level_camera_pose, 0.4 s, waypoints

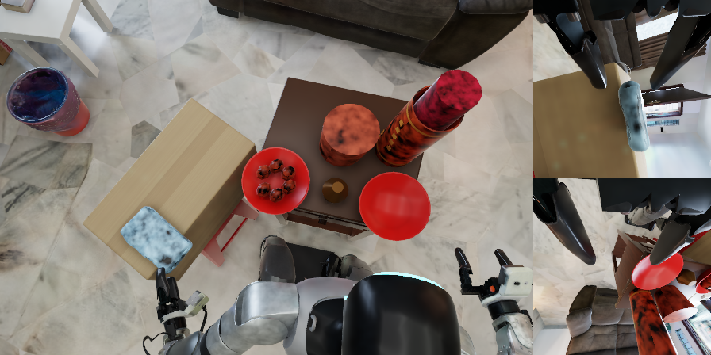R 439 727 31, 0 43 90, -100 -1 0, 78. L -255 878 -20, -33 25 91, -9 -97 23, 63. Camera 1609, -1 96 26, 100 1 0
R610682258500543590400499500078 L436719245467525591491403523063

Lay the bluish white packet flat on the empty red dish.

R610682258500544590400499500078 L435720249467525591491403523064
